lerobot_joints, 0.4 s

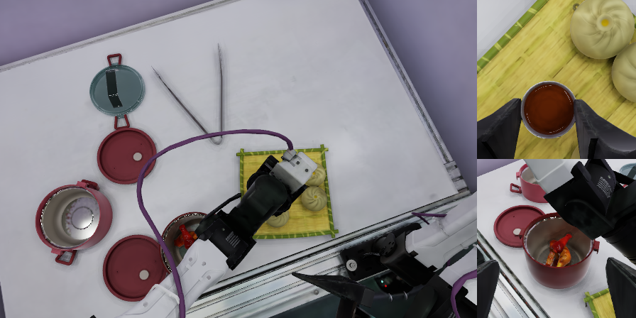R joints 121 47 30 18 72 -2, 30 -36 278, 66 75 0, 75 -66 1, 81. L joints -62 107 61 12 -1 1, 229 -128 76, 38 -72 -58, -88 -47 -1, 42. Camera 156 -4 755, 22 -8 -97, -34 -94 0
{"right_j1.pos": 120.6, "right_j2.pos": 47.1, "right_j3.pos": 29.9, "right_j4.pos": 18.3, "right_j5.pos": 71.9, "right_j6.pos": -2.1, "right_grip.pos": 100, "left_j1.pos": -62.5, "left_j2.pos": 107.0, "left_j3.pos": 60.6, "left_j4.pos": 11.7, "left_j5.pos": -0.6, "left_j6.pos": 0.6, "left_grip.pos": 51}

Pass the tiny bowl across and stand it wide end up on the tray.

{"right_j1.pos": 120.6, "right_j2.pos": 47.1, "right_j3.pos": 29.9, "right_j4.pos": 18.3, "right_j5.pos": 71.9, "right_j6.pos": -2.1, "right_grip.pos": 100, "left_j1.pos": -62.5, "left_j2.pos": 110.8, "left_j3.pos": 59.4, "left_j4.pos": 16.0, "left_j5.pos": 0.0, "left_j6.pos": 0.7, "left_grip.pos": 35}
